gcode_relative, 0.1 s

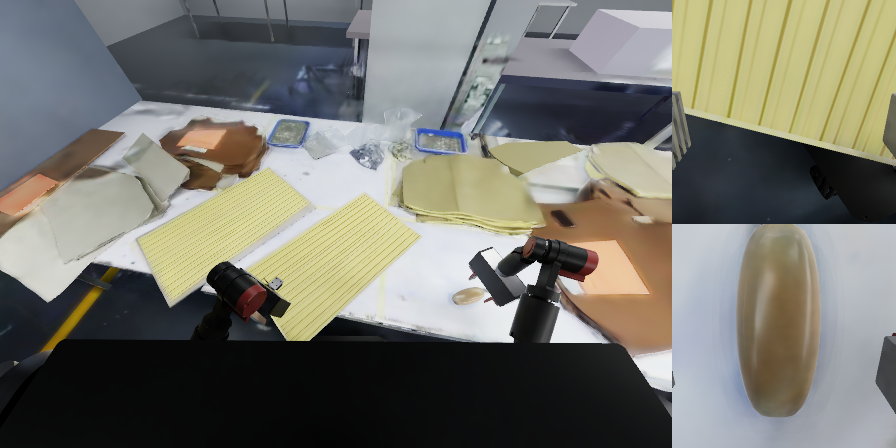R 353 -463 95, 5 -16 -99, -96 -29 0, 70. L 305 186 118, 14 -9 -99, -55 -83 0, 68. Base. Camera 109 2 786, 59 0 -81, 1 -100 0

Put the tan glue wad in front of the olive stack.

T1 G91 G1 X-0.3 Y1.6 Z-2.5 A1.1 B0.2 C0.1 S70.0
T2 G91 G1 X0.0 Y0.0 Z0.0 A0.0 B0.0 C0.0 S67.6
